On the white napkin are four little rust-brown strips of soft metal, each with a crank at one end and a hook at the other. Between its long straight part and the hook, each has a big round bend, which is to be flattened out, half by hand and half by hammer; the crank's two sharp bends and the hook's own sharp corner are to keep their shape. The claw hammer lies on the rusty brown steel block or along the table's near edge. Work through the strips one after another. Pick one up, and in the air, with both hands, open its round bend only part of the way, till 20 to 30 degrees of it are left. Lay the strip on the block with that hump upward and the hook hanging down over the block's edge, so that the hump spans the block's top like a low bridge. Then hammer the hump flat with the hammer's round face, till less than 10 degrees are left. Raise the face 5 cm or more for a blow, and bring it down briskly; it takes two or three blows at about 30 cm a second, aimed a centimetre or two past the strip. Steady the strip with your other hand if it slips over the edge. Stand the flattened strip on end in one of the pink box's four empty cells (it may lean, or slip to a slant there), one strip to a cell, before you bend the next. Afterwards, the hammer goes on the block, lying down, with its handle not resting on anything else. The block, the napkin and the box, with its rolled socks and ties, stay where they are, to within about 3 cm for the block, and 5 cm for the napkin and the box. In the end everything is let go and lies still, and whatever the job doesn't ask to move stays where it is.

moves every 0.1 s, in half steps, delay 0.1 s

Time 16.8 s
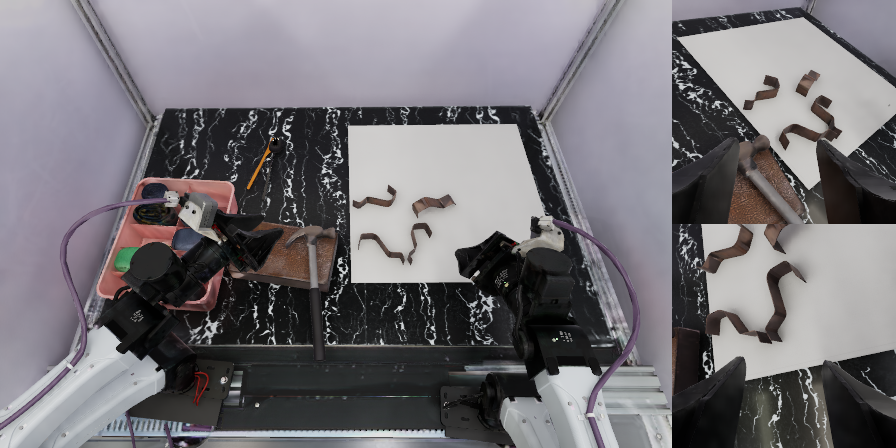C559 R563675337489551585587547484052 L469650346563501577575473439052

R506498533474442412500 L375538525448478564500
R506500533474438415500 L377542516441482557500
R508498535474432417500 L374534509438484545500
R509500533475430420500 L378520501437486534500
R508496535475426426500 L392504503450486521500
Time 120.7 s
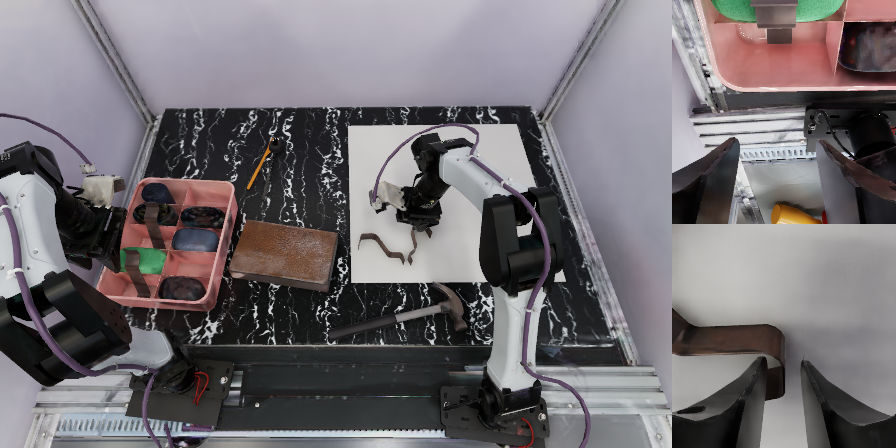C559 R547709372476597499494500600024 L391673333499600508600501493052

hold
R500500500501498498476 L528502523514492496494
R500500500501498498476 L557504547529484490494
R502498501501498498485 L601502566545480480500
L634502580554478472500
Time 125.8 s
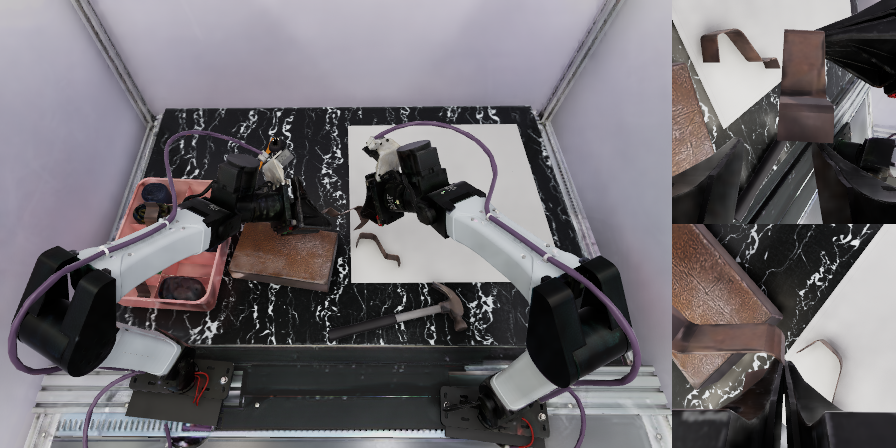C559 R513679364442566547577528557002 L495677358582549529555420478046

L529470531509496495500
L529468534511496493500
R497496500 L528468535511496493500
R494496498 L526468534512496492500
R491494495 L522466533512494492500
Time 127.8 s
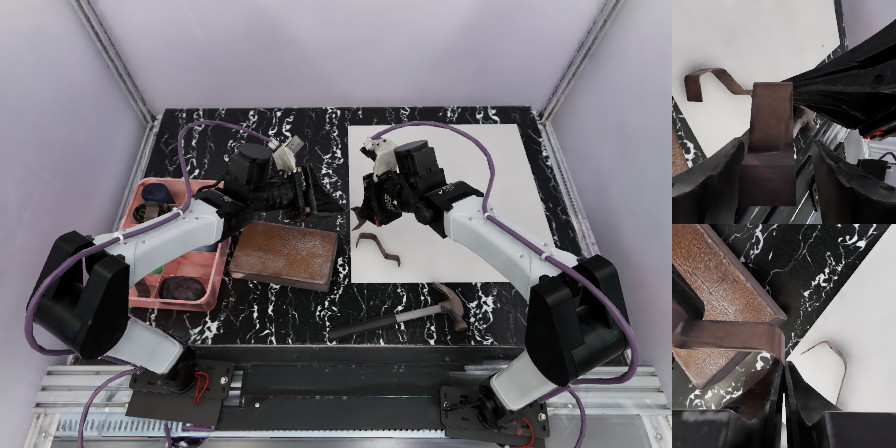C559 R512679364441566546577528558002 L501673364583544534553419475046

L498508490
L499504494
hold
L500496500
L500496500
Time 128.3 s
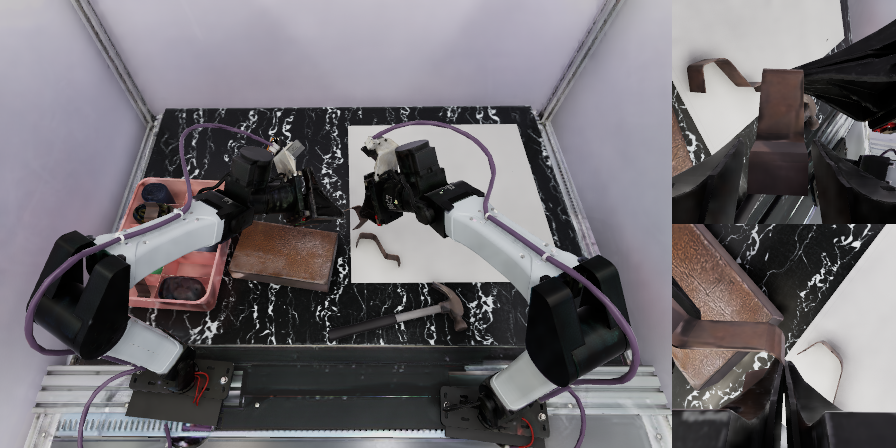C559 R512679364442566547577527557002 L500675363583546532554419477046

hold
hold
L500496500
hold
hold
L500496500501502498460
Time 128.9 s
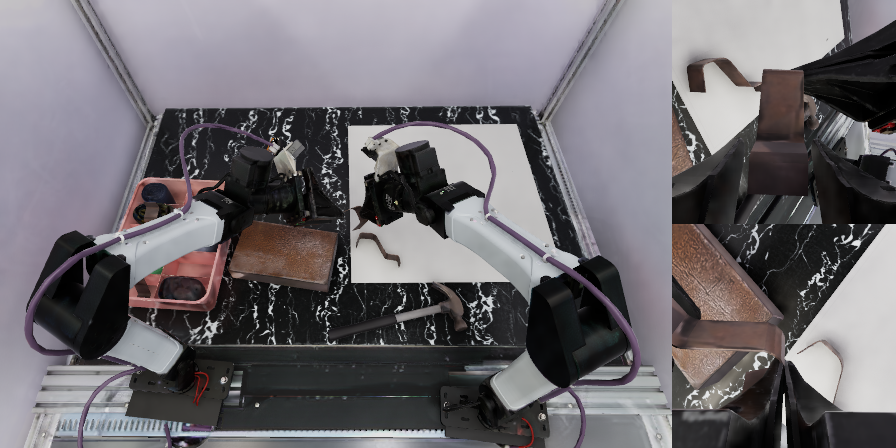C559 R512679364442566547577527557002 L500675363583546532554419477046

L500496500501502498460
L500496500501500498468
L499496502501500498472
L499496502501500498472
L499496502501500498472
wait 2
R501502498 L499500494500504500490
R503504497501496498498 L499504489496506502490
R505506494507488495498 L499506486491514505490
R508508493511480493498 L495506483485524509490
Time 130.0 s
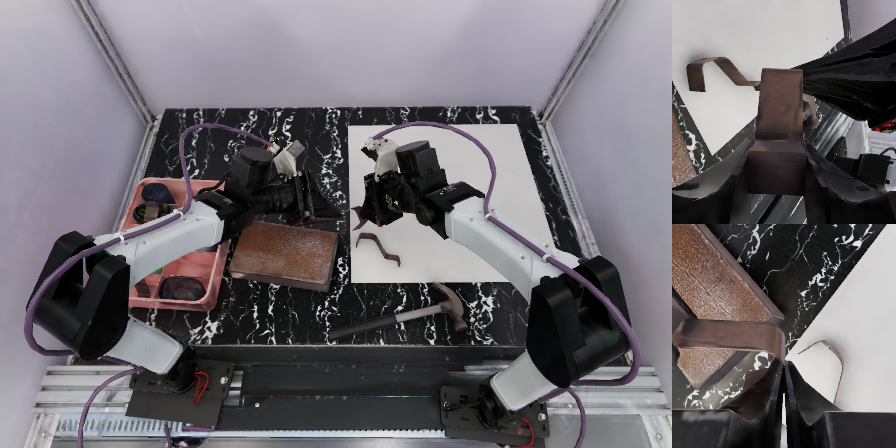C559 R512679364441566547577528558002 L500675362583546532554419477029

R508506496515476491498 L494502488482528509490
R510504503519476489498 L497500495481532508490
R510506503517476488498 L497502495478532508490
R510508500516476487498 L497502495478532508490
R510506500514476489498 L496502492475530508490
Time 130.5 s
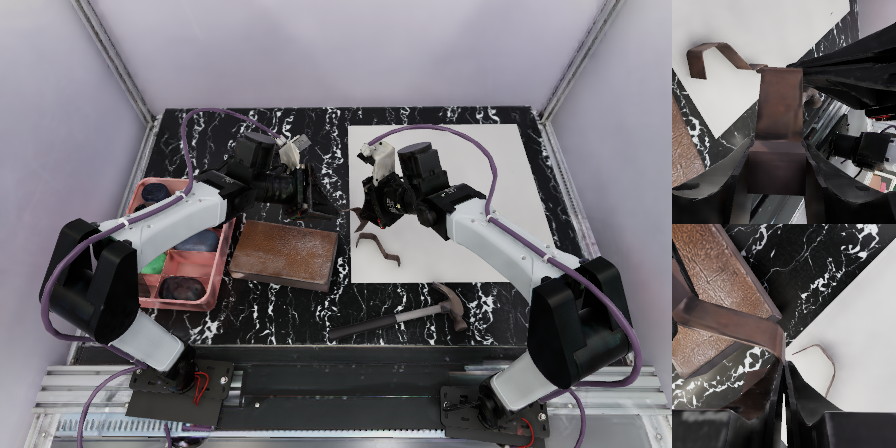C559 R512679363437564544569520569002 L500674363583552519555420475029

R509506502514474489498 L493502492475530508490
R507506501514474489498 L492502491475528508490
R507508501513474487498 L492502491472528509490
R506508499513474487498 L492502488472528509490
R504508501510474488498 L492502488471528507490
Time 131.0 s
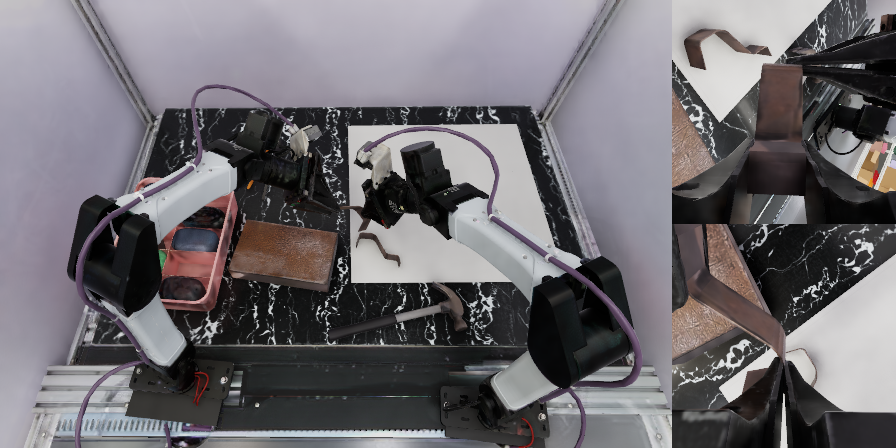C559 R513679364435563542560509579002 L501673365582557503556421473029

R504508501510474488498 L490500487470526509490
R503508503510472488498 L487500487468526508490
R499504507509476489498 L493498502474522507490
R496502512506478489498 L500498516479520504490
R495504509501484493498 L500500510482514501490
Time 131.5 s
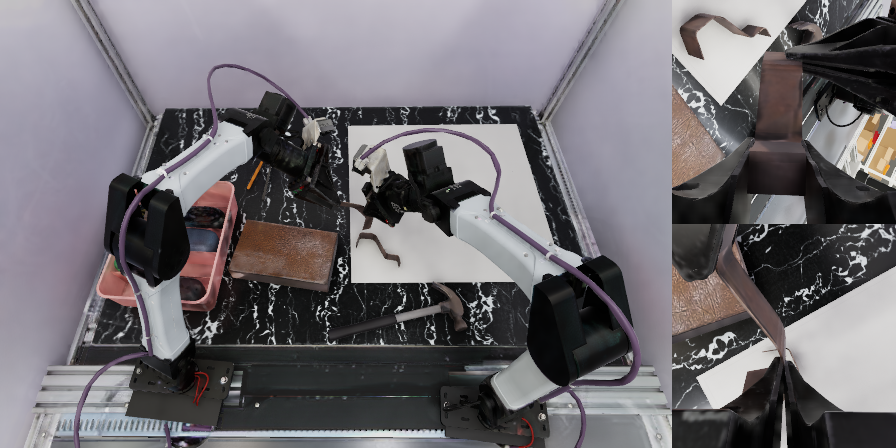C559 R514679365433563540550498587002 L502672368578561487556422471029

R493506502498488496498 L497502500484508500490
R489508491494490498498 L493504489484504500490
R489506491493492499498 L493502489486502501490
R489506494494492498498 L495502491487502500490
R491506495496494499498 L493502492487502500490
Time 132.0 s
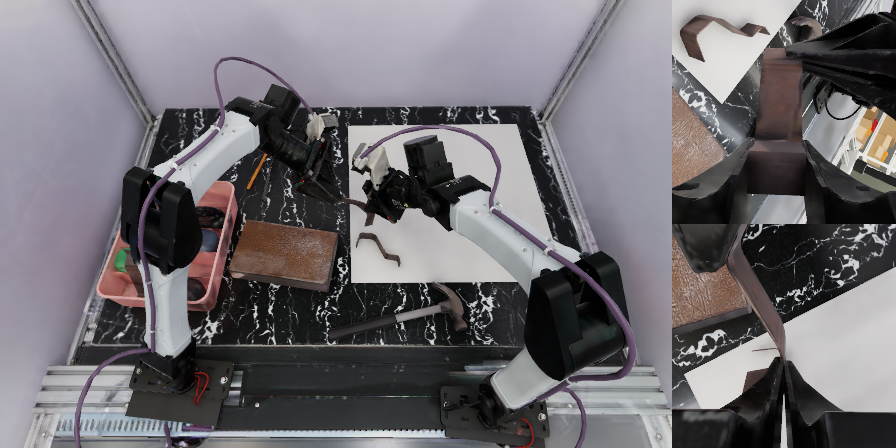C559 R514678366433563539547496588002 L502672369578561483555422472029

R493506497496494499498 L495502493490502500490
R495506496 L496502492490502500490
R497504497 L499500492493502499490
L499496494
L501496496
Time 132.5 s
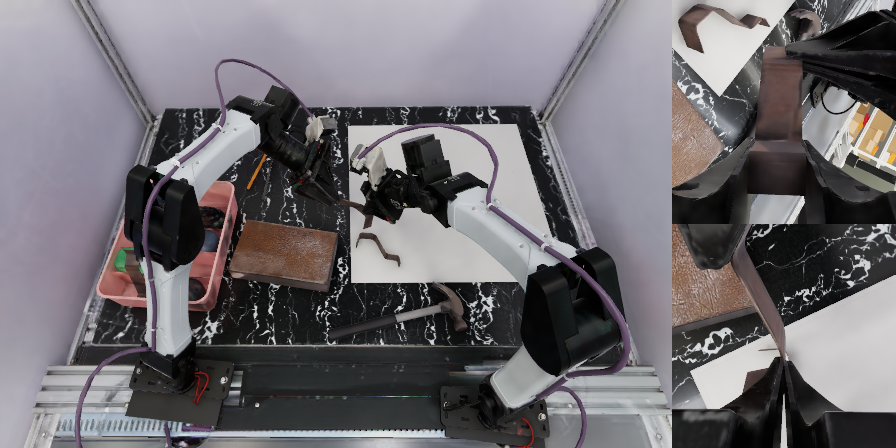C559 R513679365432564535544498590002 L501673369577560479556421475029

R502500504 L503496497
R502500504 L503496497
L504496498
L504496498
L504496498
L504496498
L501496498
L501496498
hold
L501498498
L501498498
R500500503501502498540
R500500503501502498540
R500500503500502500539
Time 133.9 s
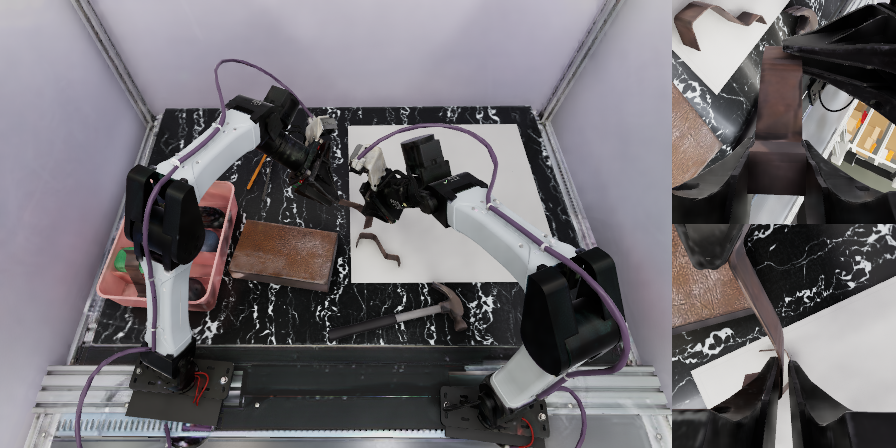C559 R513679366432564535544498590024 L501672368578558478554419475029

R502498501500502500508 L497508507503496505490
R500498500500500500505 L495510509505496507490
L495510509505496507490
L497510507505496507490
L497510507505496507490
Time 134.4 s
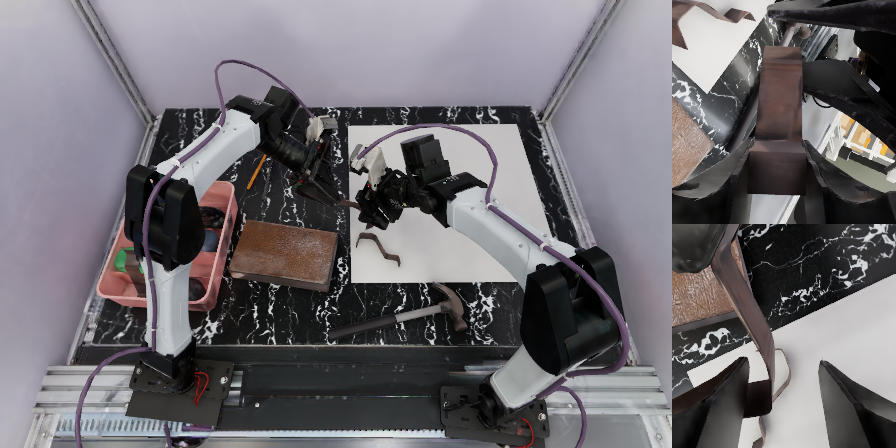C559 R513679366432564536544497590047 L502671367579557477552418476029

R526490475497496495500 L497510507503496505490
R553484450492490488500 L496506505501498506490
R577496402490474468500 L496504502
R592502364491460451500 L498500499
R595520332488446439500 L493500497519512489490
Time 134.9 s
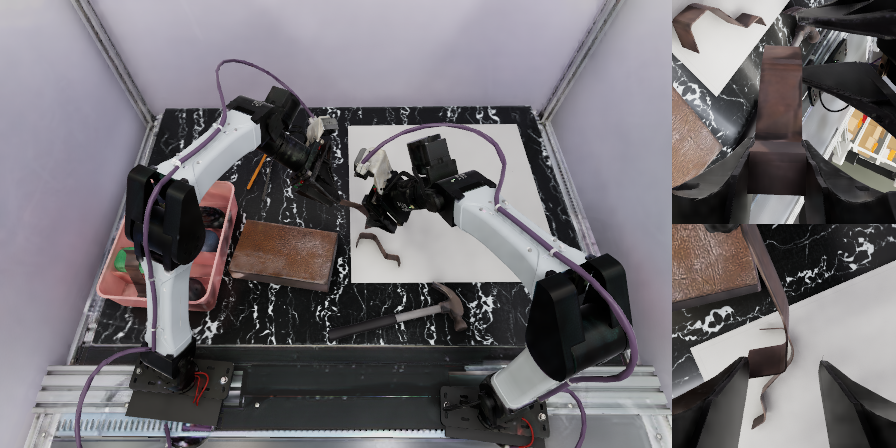C559 R519678361435569532539494592047 L502672368578559478554420474029

R596540318483436432500 L485502496538524479490
R593552313479430431500 L474506487559536468490
R592556307474426433500 L467500484575546458490
R580550331476436444500 L467492481586550451490
R568538359478446457500 L470486480590550447490
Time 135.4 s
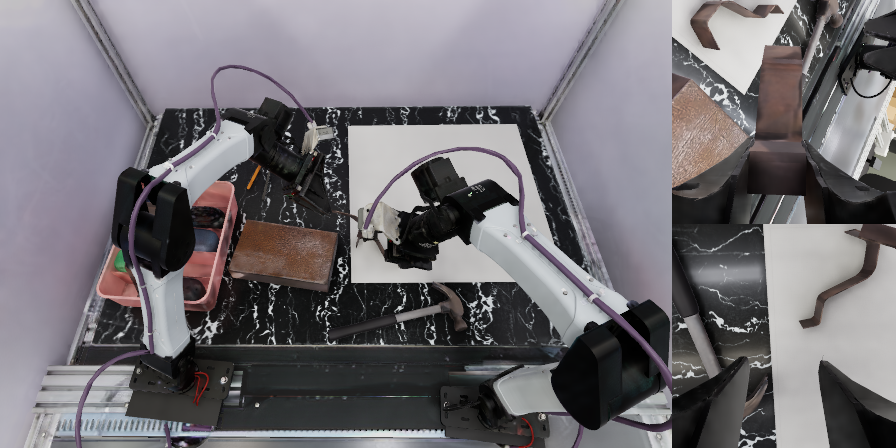C559 R531680336455589510501489599047 L497677365579558480543424452029

R550528404481466472500 L472490480591550445490
R537522432482480481500 L474492479590548447490
R529520451486490486500 L475494480592546446490
R524518458486494489500 L476494478594544447490
R520518460486496491500 L478492477596542449490
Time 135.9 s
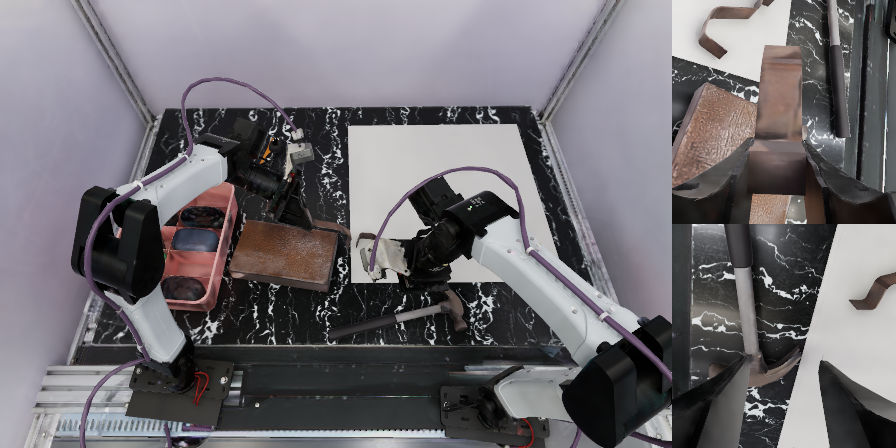C559 R536681326466594501482493598047 L489679358587547483511450414029

R519516461486496491500 L478490480594538450490
R515514466488498493500 L484506482581532455490
R509506476493498497500 L485524483567526462490
R504502488 L494534488541518472490
R503500497 L500534490518512481490
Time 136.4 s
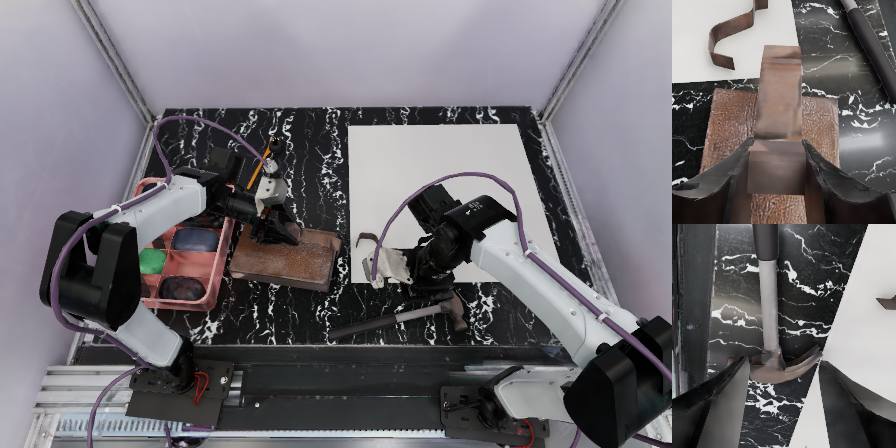C559 R538683322469595495480498598047 L483683352592537487489491401029

L507512498510508485490
L507502501504506485490
L507500498500504487490
L505500494497504487490
L506500492494504488490
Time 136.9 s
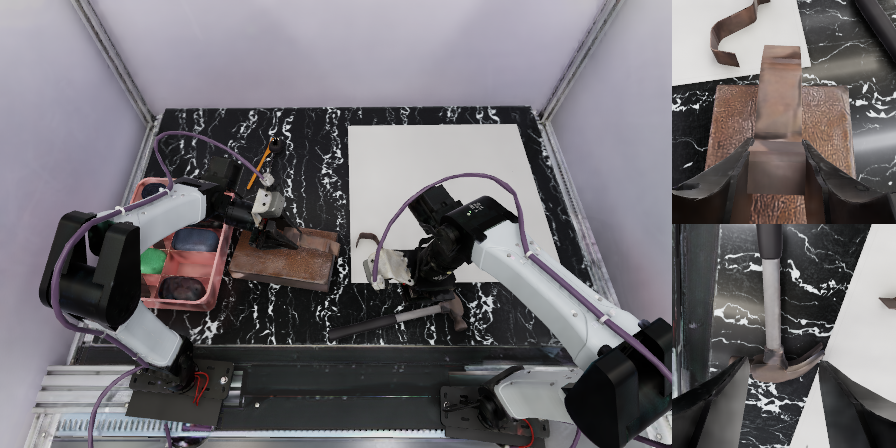C559 R539683321469595495480499598047 L482686352593536488487500401029

L505498491493504489490
L505498494495504491490
L502500494495504493490
L501500496
hold
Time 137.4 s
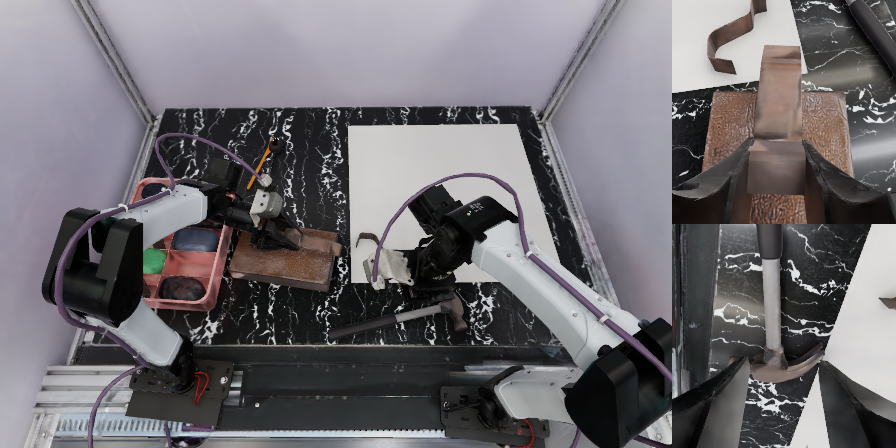C559 R539683321469595495480499598047 L483686351594531486485499401029

hold
hold
hold
hold
hold
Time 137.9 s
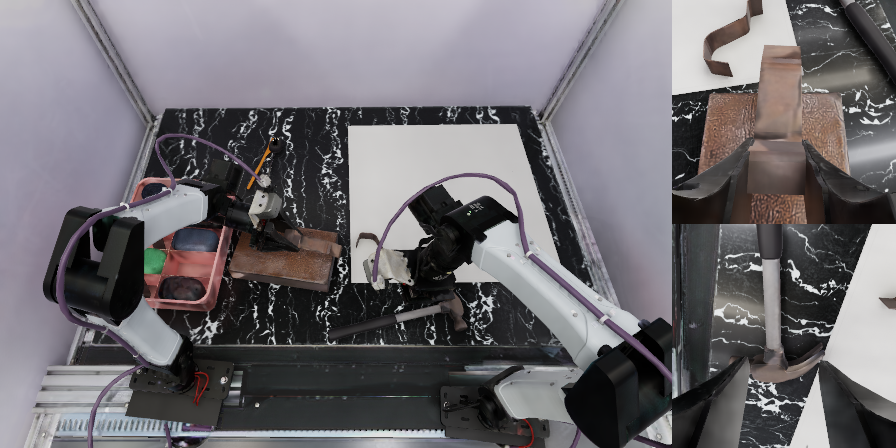C559 R539683321469595495480499598047 L483686350594530484484498401029

L502498504
L502498504
L501498506
R507526498 L501510506
R517550498 L498522506
R527572499 L497534507
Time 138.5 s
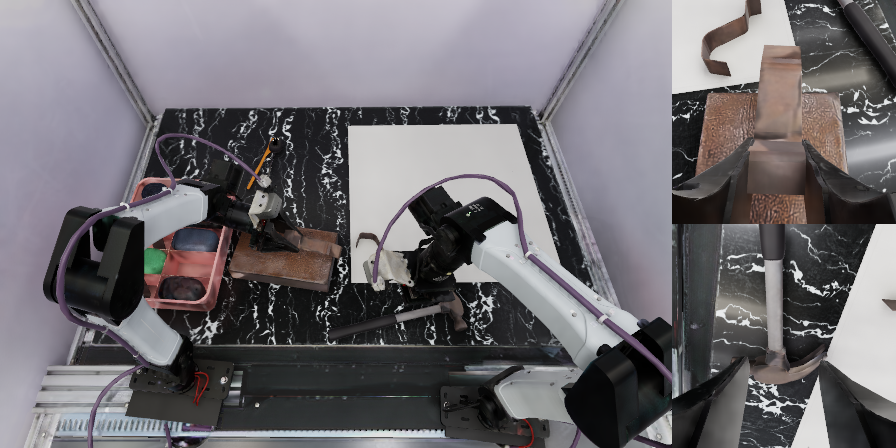C559 R539685320470595493480501598047 L483686350594530484484497401029

R528576510506502502500 L495542506
R523572519512502504500 L493544505
R517566524513500506500 L492540501
R510556529515500507500 L490534500
R506546531515500507500 L490528500
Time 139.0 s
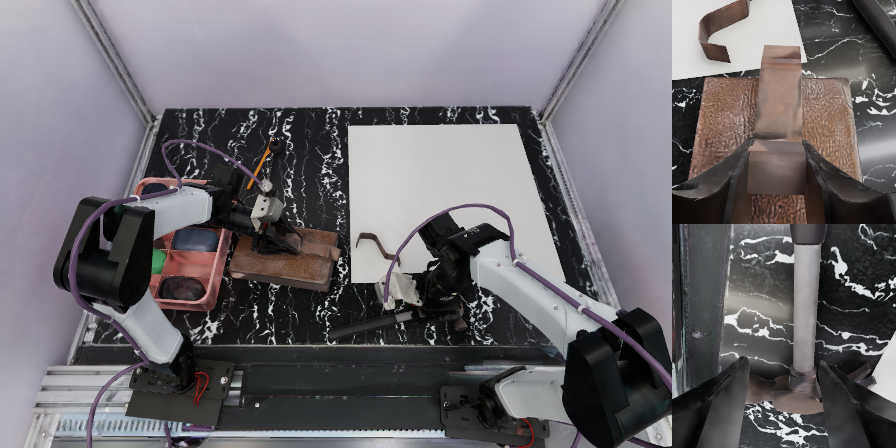C559 R546701317472595489481505598047 L482692352594531484485497401029

R504540527512500504500 L491524498
R501526524509500505500 L494520495
R498522522507500503500 L495518493
R498518522507500503500 L493518492
R499520517506500502500 L492518494
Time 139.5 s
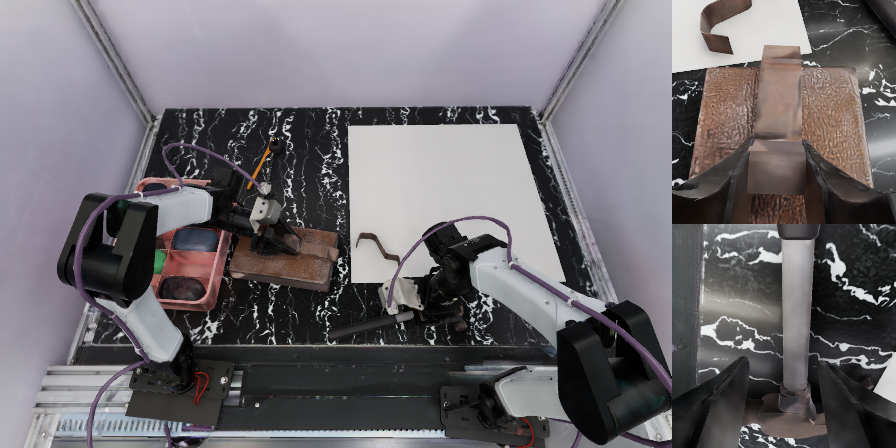C559 R547708318470595492480502598047 L481694352594531485484499401029

R500522513 L492518494
R500516513 L495516491
R500514513 L496514489
R499514514 L496512489
R499516514 L496512489
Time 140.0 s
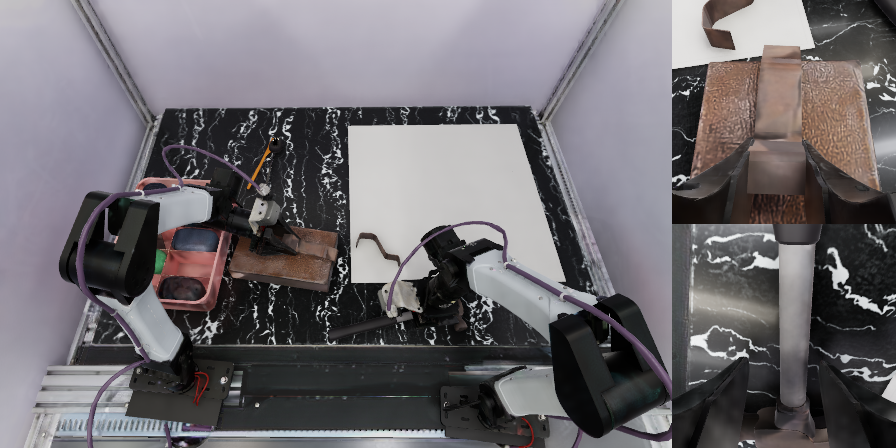C559 R547712319470595493479501598047 L481696353594531485484500401029

R500512513 L496512489
R500508513 L496510489
R501504511 L498508490
R500502513 L498506493
R500504513
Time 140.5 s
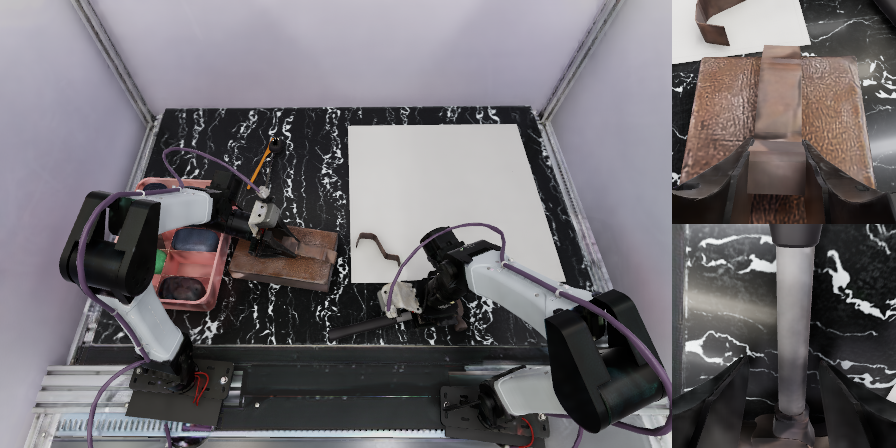C559 R547713319470595493479501598047 L480697352594531485484499401029

R500504513
R500504513
R500502513
R501504511
R501502511504502501460 L502498501500498500514
R500500513504502501460 L502498501500498500514
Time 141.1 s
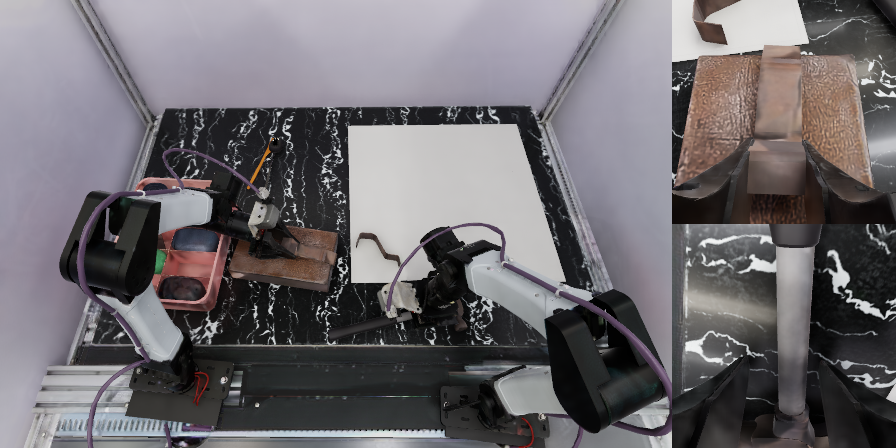C559 R547713319470595493479501598042 L480697351594531485484498401029

R501500508503502500464 L502498501500498500513
R502500504500502500484 L500496503
R503500503500502500484 L500496503
R503500503498502499484
L504500501
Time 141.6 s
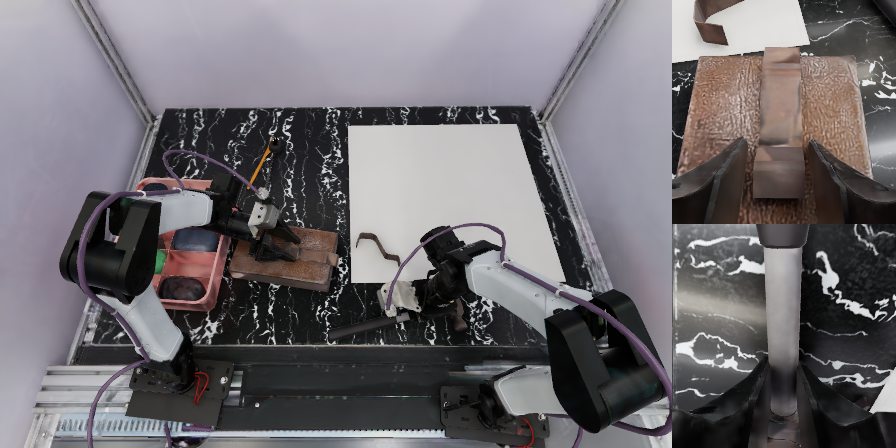C559 R547713320469595495479499598017 L480697352594530485485498401042

L508504499
R502470491496502499490 L508502499
R501442480492500501490 L506500502
R466406504508490522490 L506498502
R428374535529482544490 L504498501
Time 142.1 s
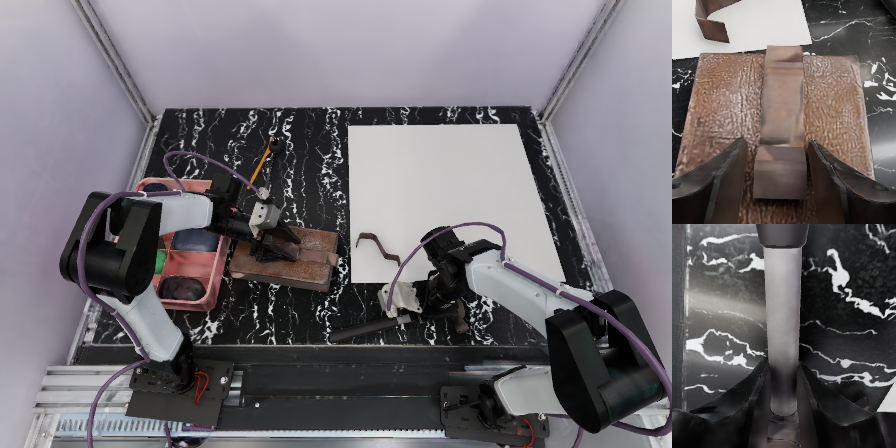C559 R547712318470595491479503598017 L480698352594530486486497401042

R389370570554472567490 L504498501
R370382588567466580490 L504498498
R366396582571458581490 L504498498
R363400577573454582490
R366396567577450580490
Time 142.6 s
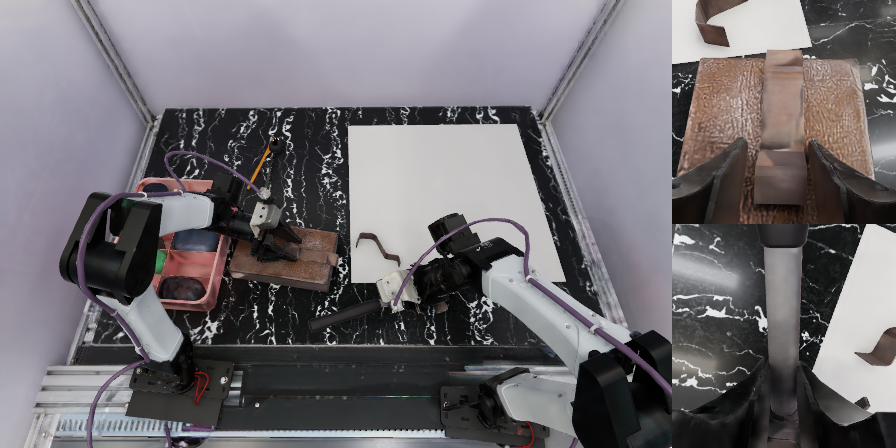C559 R533698325442581505470473592017 L481697352594530486486498401042

R367384562583446582490 L499504502
R367368559590444583490 L497504500
R368358552594440584490 L497504500
R371352542597436581490 L497504500
R377350531598434579490 L497504500
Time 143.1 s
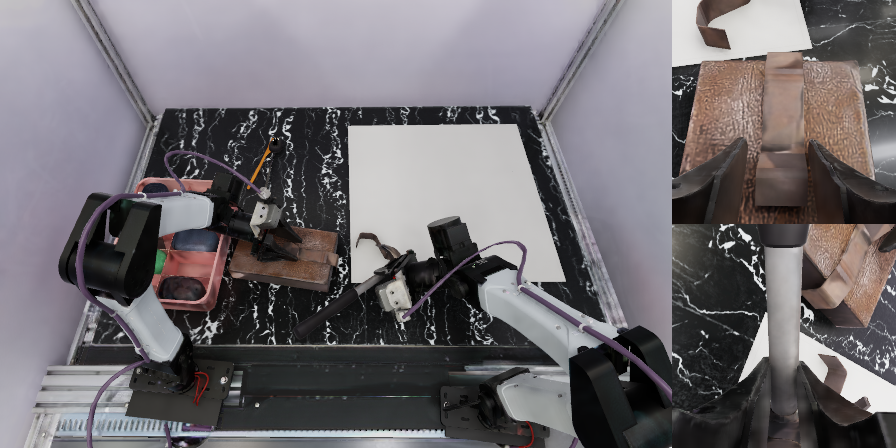C559 R517692333416553510468436570017 L481697352594530486485499401042

R386348521602432577490 L497504500
R392344510605432577490 L497504500
R398350502606434573490
R403354496605436570490
R403384486587450555490
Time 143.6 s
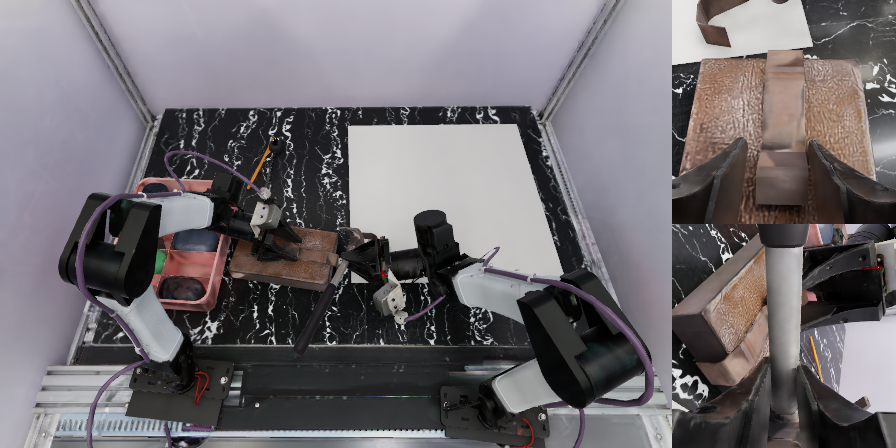C559 R501685337402522495478409536017 L481697352594531486486499401042

R400406483568460543490
R423406487558474534490
R447404496550482530490
R472402506544490528490
R480404512541492528490
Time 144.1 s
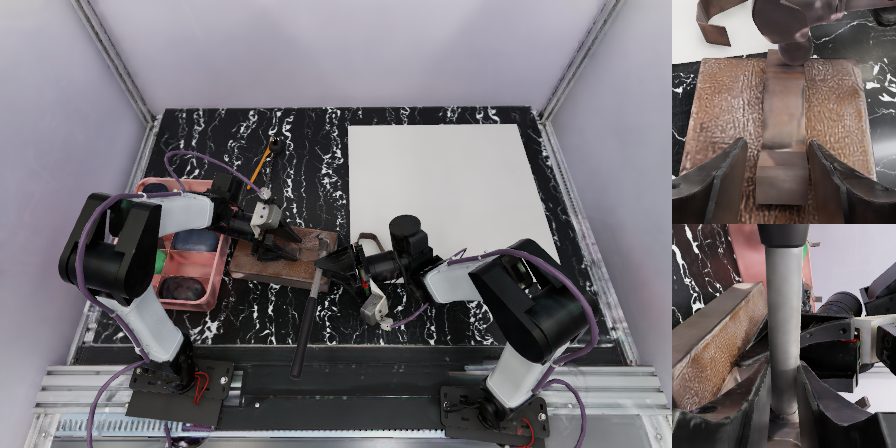C559 R489685334403512481484403519017 L481698352594531486486499401042

R480408512538492526490
R481410511537492525490
R482420509534494522490
R489436504527496517490
R494456501521498512490
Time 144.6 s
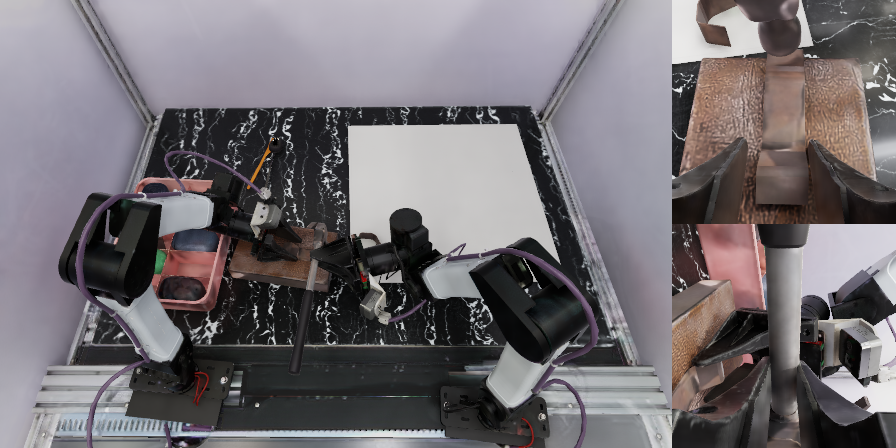C559 R487678336402508480491401508017 L481698352594531486486499401042

R497468500514500509490
R499474502511500506490
R499480502509502505490
R499490502
hold
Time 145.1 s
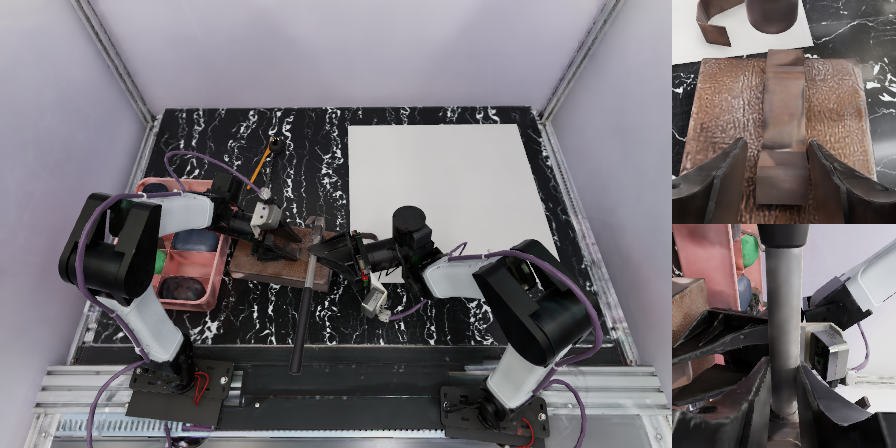C559 R487673335402504479495400501017 L481698352594531486486499401042

R499506502
R499508502
R500508503
R500508503
R500508503
R500508503
R500508503
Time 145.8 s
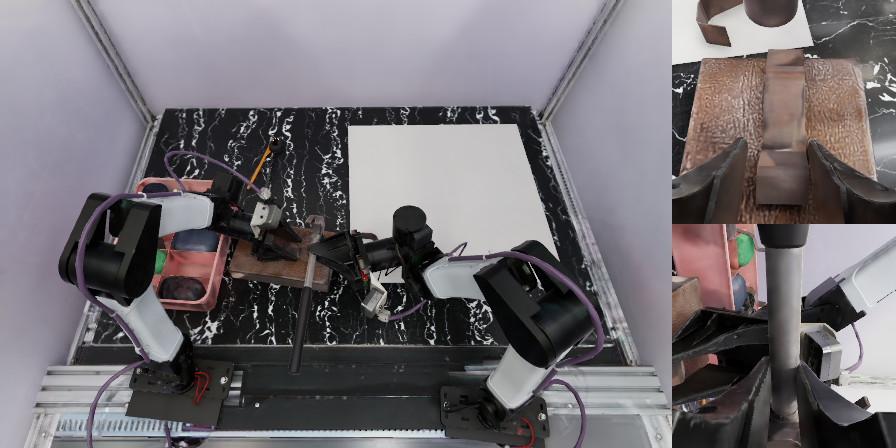C559 R486672335402504479496400500017 L481698352594531486486499401042

R502508501
R500506500
R501506498
R501506498
R501506496 L500500500500500500486
R498504493 L500500500500500500486
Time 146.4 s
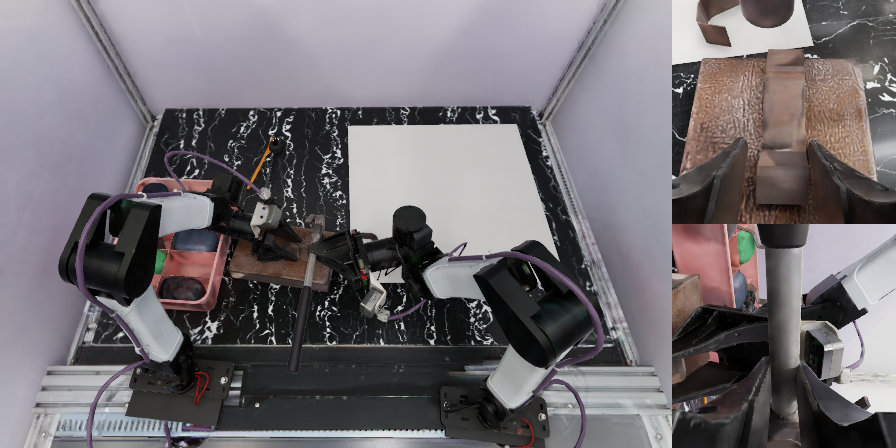C559 R486672336402504480496400500017 L481698352594531486486499401040

R498504493 L500500500500500500490
R499504494
R501504496 L496500502
R503504497 L490500502
R503508497 L490500502
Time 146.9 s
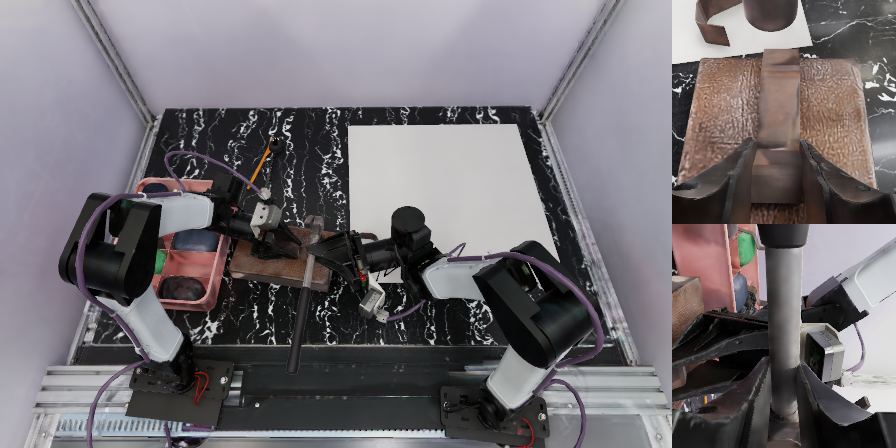C559 R486672335402504480495400500017 L481698352594531486485499401030

R503512497 L492500504
R501586498 L493500505
R501658498 L495500506
R501652498 L497500507
R505600491 L497500507
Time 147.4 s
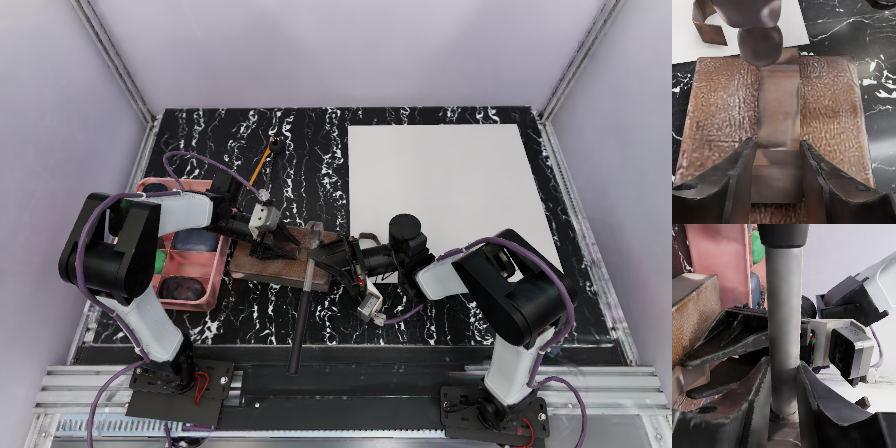C559 R485684336402504479496400499017 L480698351594531485484500401030

R506442492 L497500507
R508364491490502497490 L498500506
R506374492490500497490 L498500506
R505412494 L499500504
R500566503489500494490
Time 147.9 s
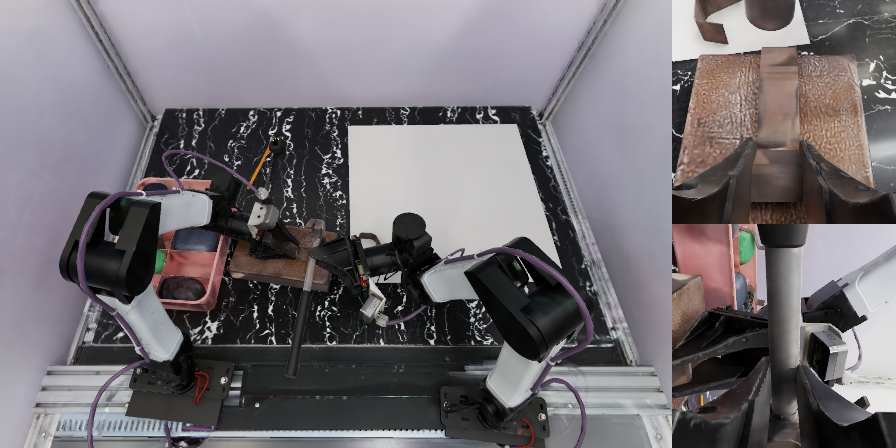C559 R486671334402502480499400493017 L480697352594530485485498401030

R497696507477500487490
R499682504479500488490
R505610494489500494490
R505440494
R508362493490502497490
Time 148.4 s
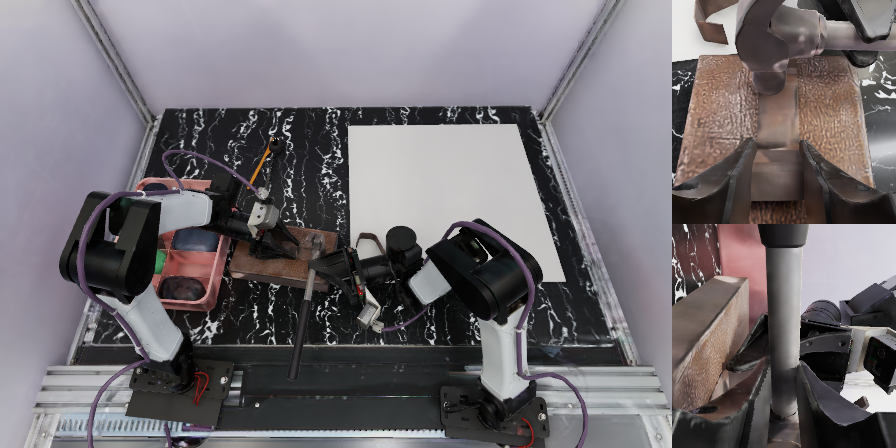C559 R485690336402504479496400497017 L480697352594530485485498401030

R508366493491500498490
R505402494
R500484503490500497490
R499542507477500487490
R501542506479500488490
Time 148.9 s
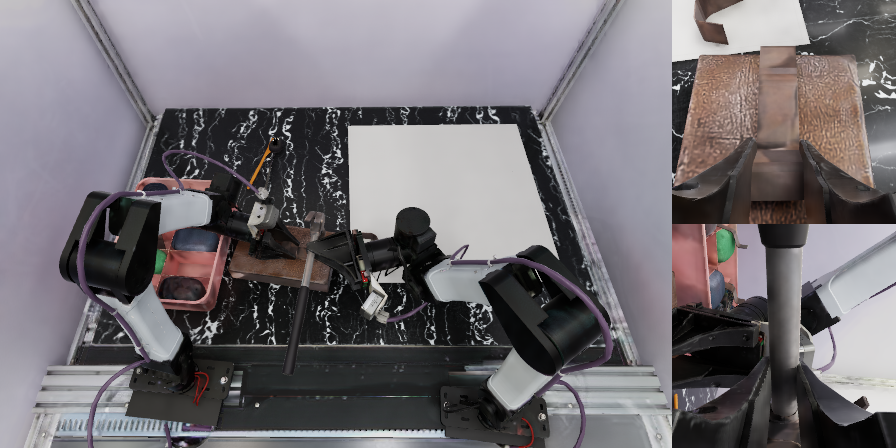C559 R486668334402502480499400493017 L480697352594530485485498401030

R501526506485500493490
R499514504493500497490
R499506502
R499496502
R499492502
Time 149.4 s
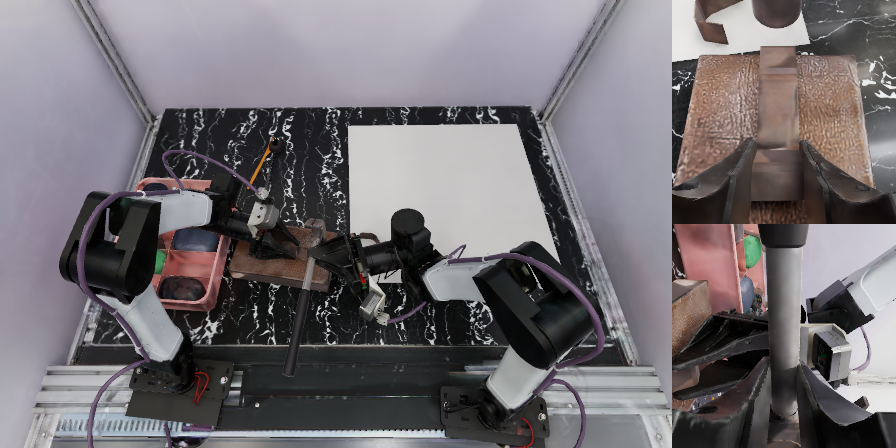C559 R486674334402505480494400502017 L480697352594530485485498401030

R499492502
R499492502
R499492502
R499492502
R499492502
R499492502
R500494500
R500496500
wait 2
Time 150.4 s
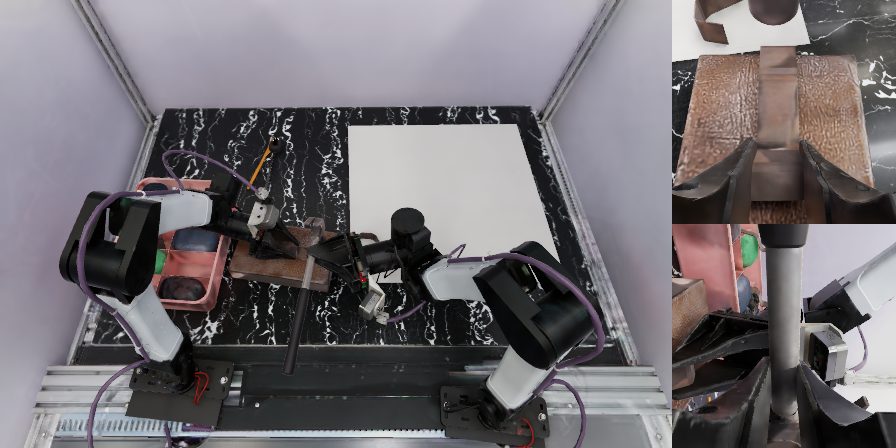C559 R486673335402505480495400501017 L480697352594530485485498401030

hold
hold
R526494493493500497490 L499500502500500500471
R551488488485500490490 L500500500500500500471
R581500489465516477490 L499480494494500501472
